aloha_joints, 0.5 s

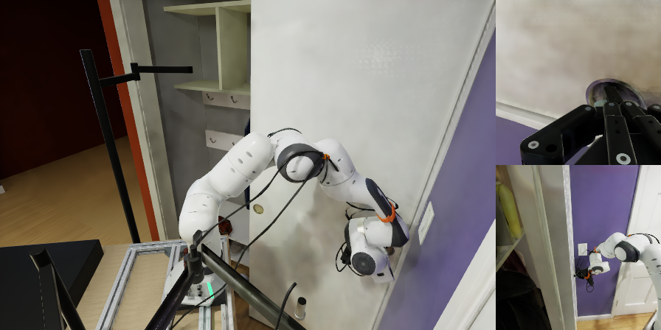R joints -5 41 -1 -109 117 136 -56, 715 34 -18, 69 54 -48, 39 28 88, 0. Camera 60 -637 747, 12 89 -44, 99 -13 0
[-0.081, 0.715, -0.025, -1.900, 2.037, 2.376, -0.981, 0.00]

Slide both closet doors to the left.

[-0.064, 0.582, 0.023, -2.123, 2.017, 2.340, -1.033, 0.00]
